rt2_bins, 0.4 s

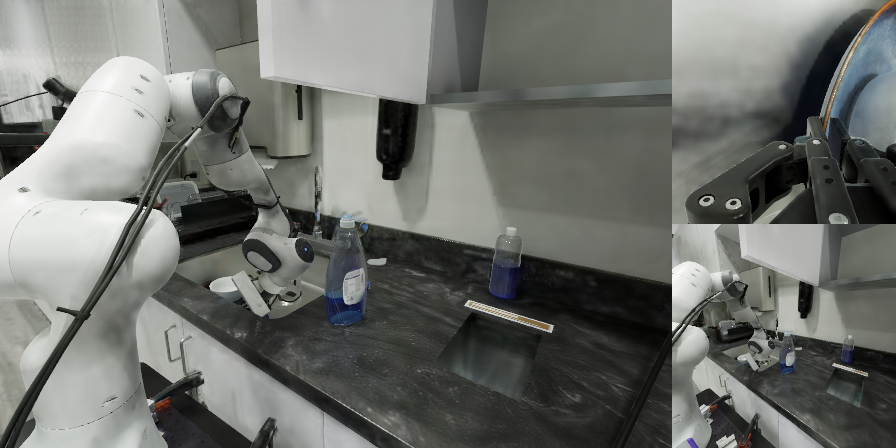R 508 311 26, 1 73 -69, 1 69 73, 12. Camera -118 -450 558, 80 53 -27, 56 -83 1

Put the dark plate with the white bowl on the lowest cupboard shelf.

0 128 128 128 127 128 128 229
